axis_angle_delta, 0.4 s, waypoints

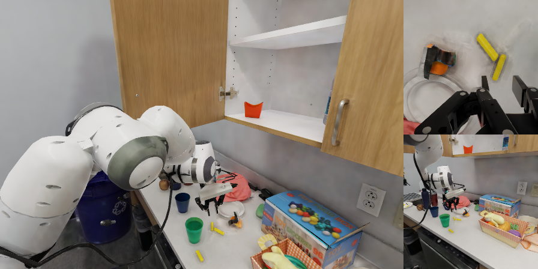R 575 296 95, 15 -3 -99, -98 12 -15, 35. Camera 248 -382 700, 36 88 -30, 93 -37 0

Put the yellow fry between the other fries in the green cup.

position: 0.7 1.2 -2.4; rotation: 0.15 0.44 -0.89 19.4; gripper: 3.4
